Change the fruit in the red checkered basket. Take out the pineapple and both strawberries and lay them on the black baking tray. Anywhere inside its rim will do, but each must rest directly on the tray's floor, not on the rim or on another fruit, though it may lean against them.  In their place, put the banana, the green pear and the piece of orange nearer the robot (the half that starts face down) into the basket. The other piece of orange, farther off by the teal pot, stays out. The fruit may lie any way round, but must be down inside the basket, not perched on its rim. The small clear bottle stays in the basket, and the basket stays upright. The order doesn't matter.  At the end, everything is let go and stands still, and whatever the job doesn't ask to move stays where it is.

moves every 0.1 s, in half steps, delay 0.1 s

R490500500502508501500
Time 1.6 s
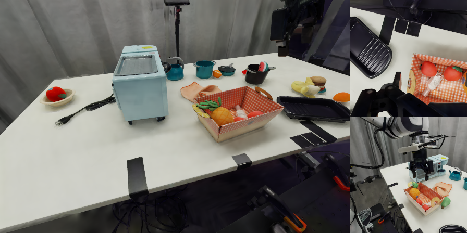C539 R576529347529595489416520450088e603429249

R480500503506518501500
R464502504511530502500
R448504506515540503500
R438508508515546505500
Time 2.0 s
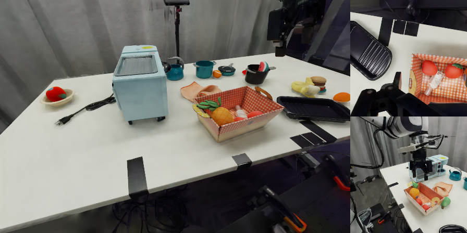C539 R574529346528595489412521458088e603429249

R437510511516548507500
R438512514516550507500
R440514516516552507500
R442518516516552507500
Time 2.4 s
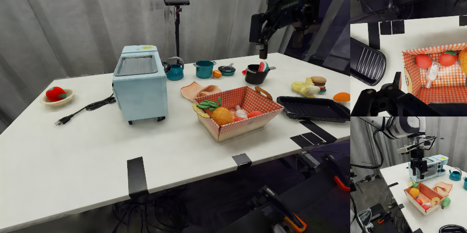C539 R566531347524597491404522482088e602429250

R442520516514552507500
R444524515514552507500
R448528514512552507500
R450532514512554507500
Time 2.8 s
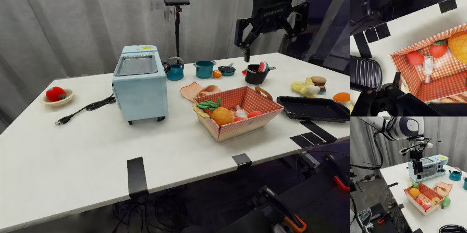C539 R558534348519598493402520508088e600429253

R452536513512554507500
R453538511512554506500
R455540508510554508500
R455540508510554508500
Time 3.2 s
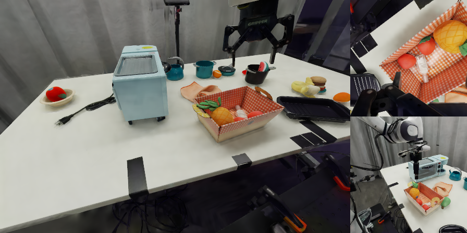C539 R551539349515599495407516534088e598429256

R457540508510554508500
R457540508508554508500
R454538507508554508500
R452538507508554508500
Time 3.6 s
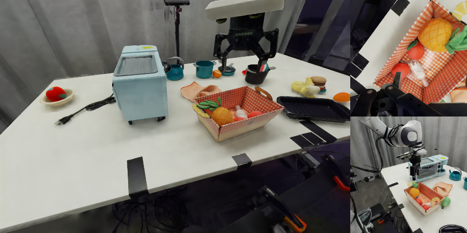C539 R545545350511599496419511558088e596429260

R453536509508554508500
R450536507507554511500
R455534508507550511500
R466524506504538507500
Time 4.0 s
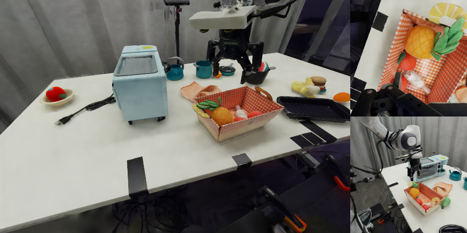C539 R538550350507600498437506577088e594430263

R470520505502534508500
R473516506502530508500
R473514506502528508500
R475514506501524506500
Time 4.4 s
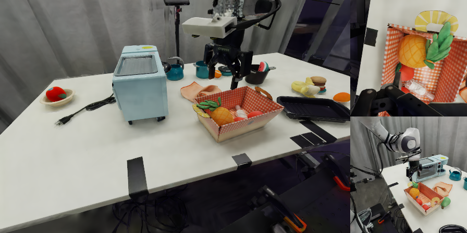C539 R533553351504600499450503586088e592430266

R479512505501520504500
R479510505501520504500
R477508507501520506500
R477508507501520506500
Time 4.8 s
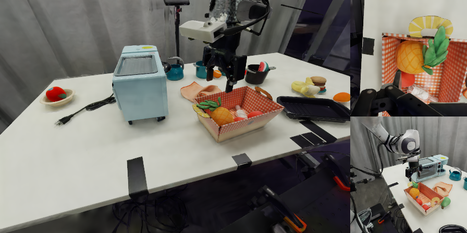C539 R531555351503600499458502591088e592431267

R481506508501516506500
R485504506501510504500
R487502505501506504500
R489500505
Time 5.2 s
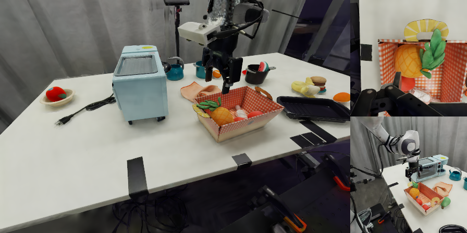C539 R530556351501600500463501593088e591431268

R489500505
R491500504
R493500504
R495500505
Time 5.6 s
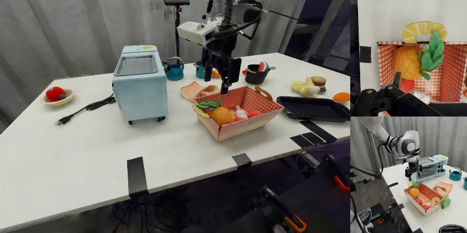C539 R529556351501600500464500593088e591431268

R499498504
R499498504
hold
hold
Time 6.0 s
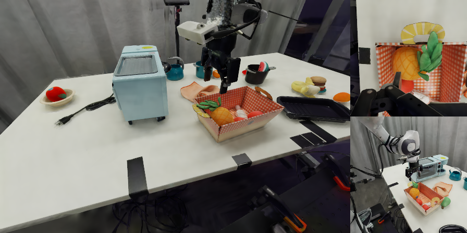C539 R529556352500600500465500594088e591431269

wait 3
R494514499498502500500
R488528501
R488552501
R490572502
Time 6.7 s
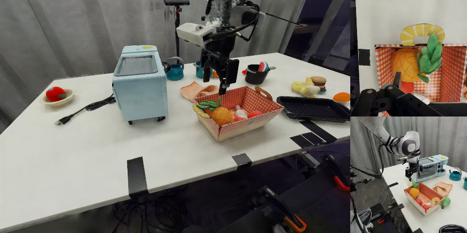C539 R528557352500600500466500594088e590432270

R495574503
R500570502
R504558501
R508548500505500495500
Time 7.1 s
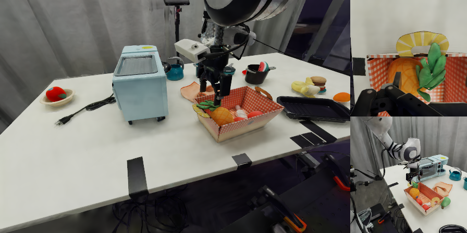C539 R526567352498600498467502594088e588434277

R511530502505500495460
R510516500505498495460
R510506500505498497460
R510502500505498497460
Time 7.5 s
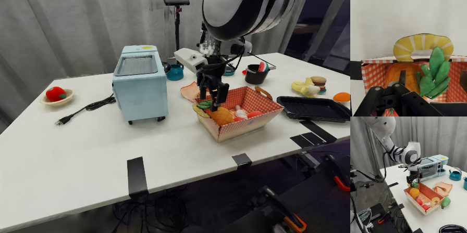C539 R526572352499600497467502594071e587435281

R510502500505498497460
R512502499505498497460
R510502498503498497460
R510500498503498497463
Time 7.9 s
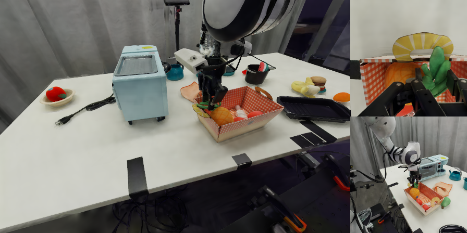C539 R526572352499600499467501594033e587435281

R509500496501500498470
R509500496501500498472
R510500498500500498473
R507500496500500498473
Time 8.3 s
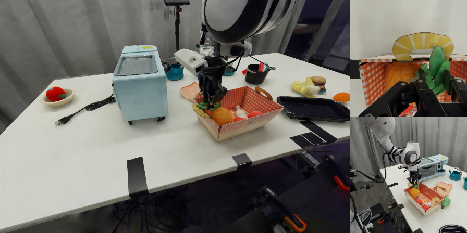C539 R526572352500600500466500594028e587435281

R505500497
hold
hold
hold
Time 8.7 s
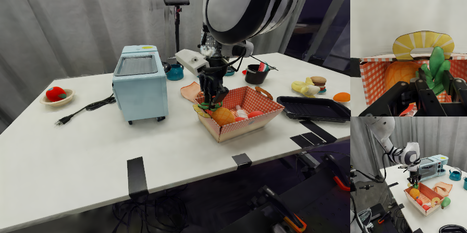C539 R527572352500600500466500594028e587435280

R498482499
R498466500
R498434500
R498404499
R494380499
R487366499
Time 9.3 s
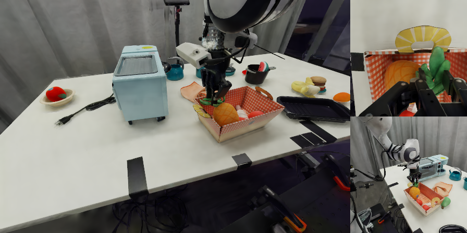C539 R529566352502600501467500594028e588433275

R485374497497498505490
R483388498495496505490
R483426496495496505490
R481456498493496506490
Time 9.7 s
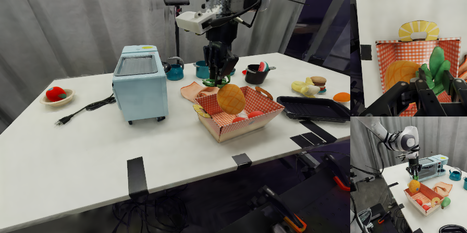C539 R529549352503600502468499595028e592430266

R481480498493496506490
R481490498493496506490
R480490501493498506490
R480490501493498506490
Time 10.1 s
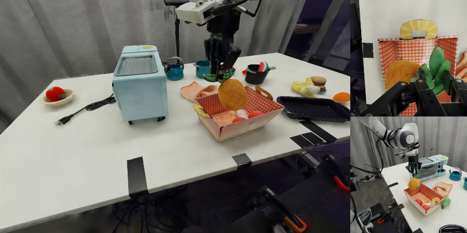C539 R529546352503600502467499595028e593430263

R482492502495498505490
R486494503
R491500504
R495504503
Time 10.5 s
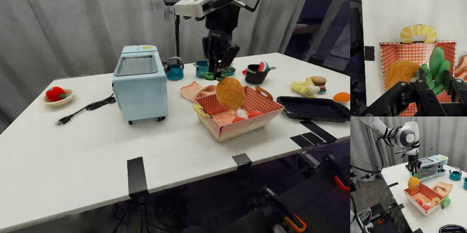C539 R527544352500600500466500594028e593430264

R499504502
hold
hold
hold
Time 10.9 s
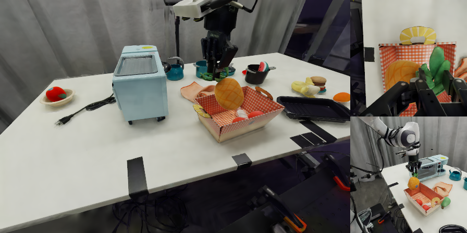C539 R527545352500600499466501594028e592430265

hold
R504482501
R509464502
R530446505499496496490
R550432511501494494490
R572436516502492491490
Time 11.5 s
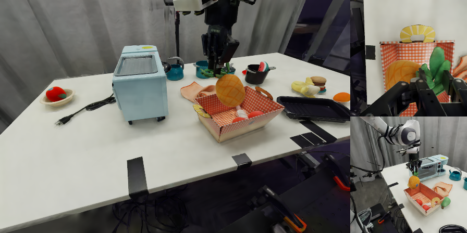C539 R528541353501600499465502594027e593430264

R587446519502492489490
R597464521503490487490
R604478523503488485490
R606492525503488485490
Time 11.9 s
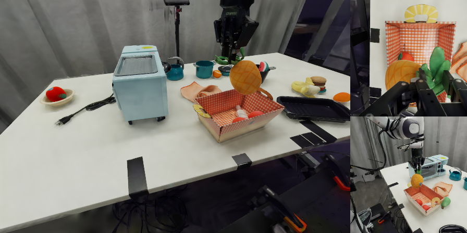C539 R538534356504600497462504592027e595429260

R608504522502488483490
R608514522502488483490
R607522518502488483490
R606528516502488483490
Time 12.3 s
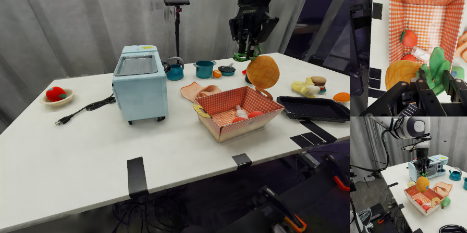C539 R552534360510599497457507590027e597429260

R605532517502486483490
R601536520502486483490
R598540522503486485490
R594544525503486485490
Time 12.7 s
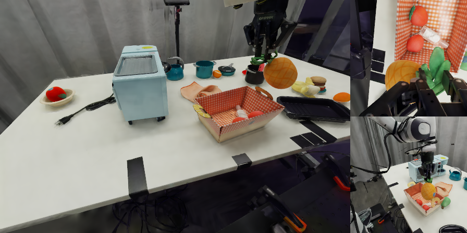C539 R567538363517598496453512588027e598429261

R593546528503486487490
R593546528503486487490
R591546530503486487490
R591546528503486485490
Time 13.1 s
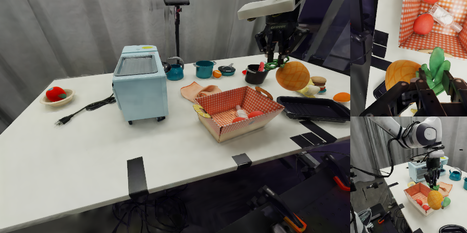C539 R580543366523597495450516585027e598430264

R591548528503486485490
R589548529503486485490
R589548529503484487490
R588548527501484487490
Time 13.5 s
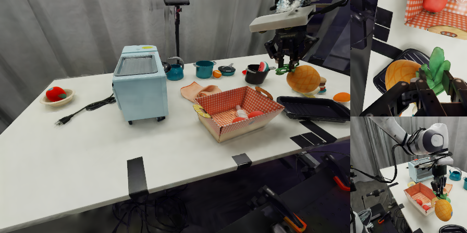C539 R594549369529595495447521582027e599430269

R588548527501484487490
R586550527501484487490
R584552528501484487490
R580554527501484487490
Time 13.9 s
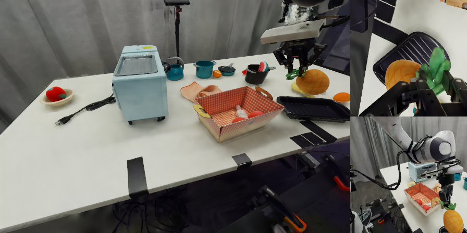C539 R607555373535593495444525579027e600432275

R578558527499486488490
R563566524500486490490
R547570524502488491490
R530560522503490495490
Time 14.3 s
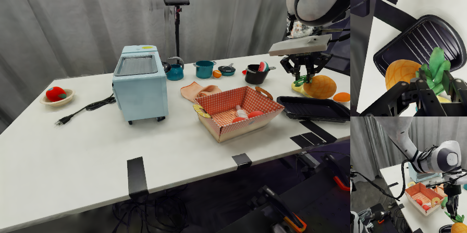C539 R618564375540591495442530576027e601434282

R515554519503492497490
R506546517505494497490
R502540516505496497490
R499536515508496498490
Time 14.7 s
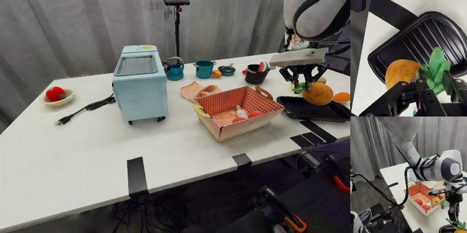C539 R621571375541591494440532574027e602436288

R499530515508498498490
R499526513508498498490
R501524512508498498490
R499524513506496499490
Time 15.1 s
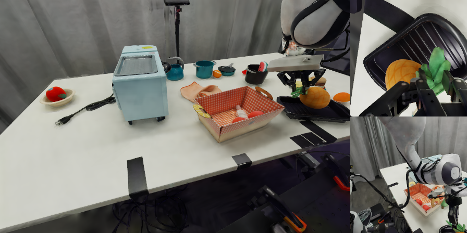C539 R621576376542591494440532574027e602437291

R499524513506496499490
R499520513506496499490
R499514513508498498523
R498508511508498498523
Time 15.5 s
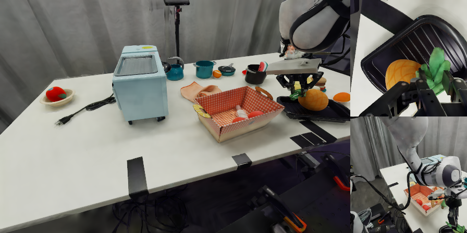C539 R621578376542591494440532573027e602438293

R498506511508498498523
R498504511508496498516
R498504511508496498507
R497506505
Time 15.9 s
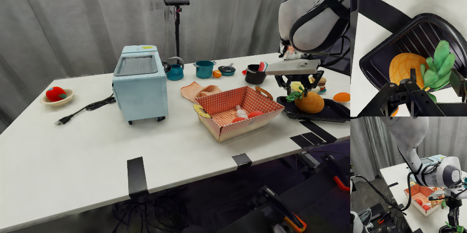C539 R622578377542591496440531574050e602439293

R498506500
R497504497
R499502494
R499500494
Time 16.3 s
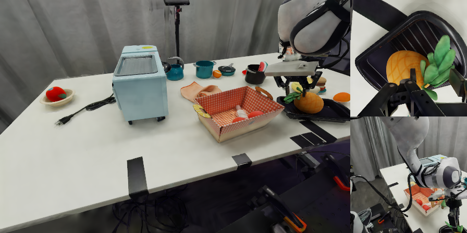C539 R621579378543590498440530574050e602439294

R501498494
R501496496
R501496498
R500496498
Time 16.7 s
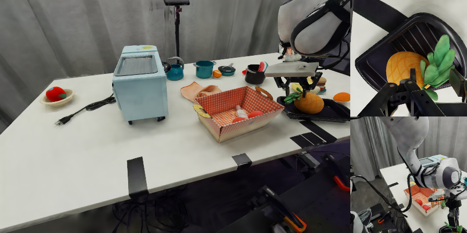C539 R621580377542591498440530574050e602439293

R500496498
R500496498
R500496498
R500496498
R500496500
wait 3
